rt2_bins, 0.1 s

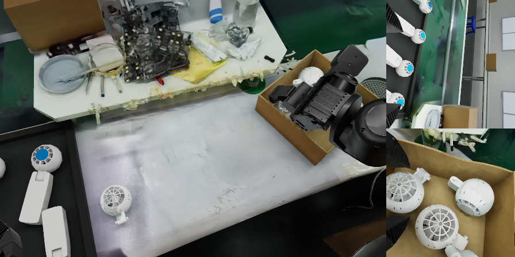R 355 -400 41, 39 -27 -88, -91 -22 -34, 69. L 474 230 230, 95 -14 -27, -15 -99 -2, 94. Camera 173 49 730, 37 -32 -88, -65 -76 0

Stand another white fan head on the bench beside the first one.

0 129 127 126 128 128 128 68 128 128 128 128 128 128 0
